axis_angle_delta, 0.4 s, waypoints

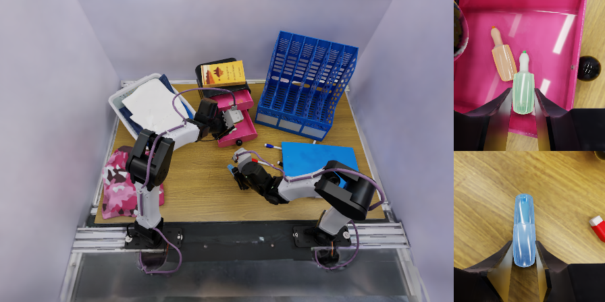R 240 -9 20, 66 50 -57, 61 -79 1, 26. L 435 36 57, 43 -65 -63, -90 -38 -22, 26. Camera -164 42 953, 48 -1 -87, -1 -100 0

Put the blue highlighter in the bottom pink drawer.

right position: -0.5 -0.5 1.0; rotation: -0.16 0.32 0.93 2.1; gripper: 0.0
left position: -0.1 0.1 -0.3; rotation: 0.73 -0.52 -0.43 1.2; gripper: 3.8
